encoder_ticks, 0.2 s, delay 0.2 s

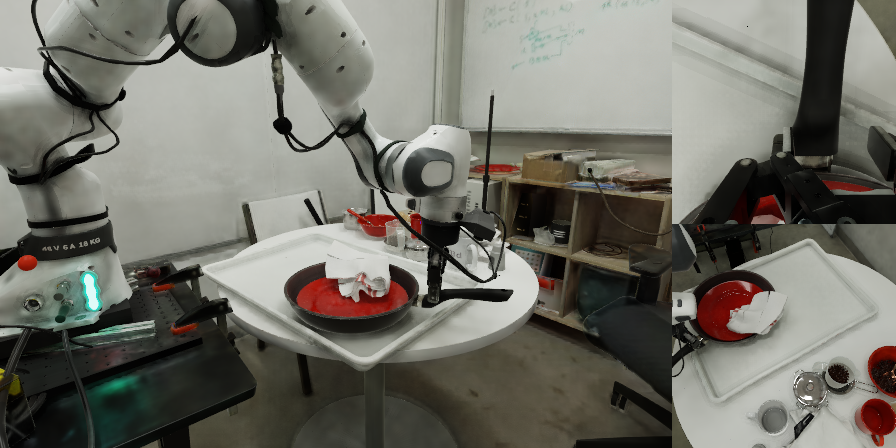R joints -49 55 29 -93 -36 136 -128, 608 -254 73, -3 2 -100, -80 -60 2, 58. Camera 32 -776 450, 52 81 -28, 84 -55 -3
1493,2678,2382,991,1635,3600,588,58

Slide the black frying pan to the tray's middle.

1512,2709,2366,1019,1624,3627,612,58
